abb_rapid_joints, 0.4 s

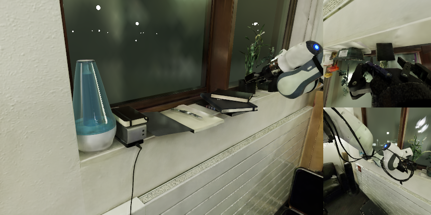R joints -23 44 -3 -87 -12 190 15, 823 -349 63, 78 -34 -53, 40 92 1, 88. Camera 317 683 278, 72 -62 -31, -65 -76 0
MoveAbsJ [-22.7,44.1,-2.5,-87.1,-12.0,189.9,15.4], vmax, fine, tool0;
g_MoveTo 88.0;

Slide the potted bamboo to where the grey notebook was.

MoveAbsJ [-23.3,48.8,-1.7,-79.9,-12.2,186.9,14.9], vmax, fine, tool0;
g_MoveTo 87.7;
